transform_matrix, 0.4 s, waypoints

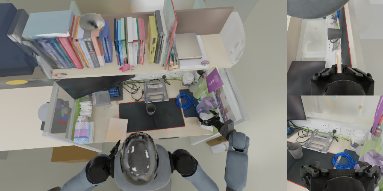R 304 -459 276, 76 30 -58, 37 -93 0, 103. L 192 179 53, 88 -48 -3, -1 4 -100, 12. Camera -8 -22 1305, 43 -2 -90, -7 -100 -2
right matrix: 0.534 0.366 0.762 0.304 0.214 -0.930 0.298 -0.459 0.818 0.004 -0.575 0.276; gripper: 0.103
left matrix: -0.484 -0.009 0.875 0.192 -0.875 0.044 -0.483 0.179 -0.034 -0.999 -0.029 0.053; gripper: 0.012

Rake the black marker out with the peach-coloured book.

left matrix: -0.689 0.069 0.722 0.241 -0.708 0.152 -0.690 0.123 -0.157 -0.986 -0.056 0.133; gripper: 0.000
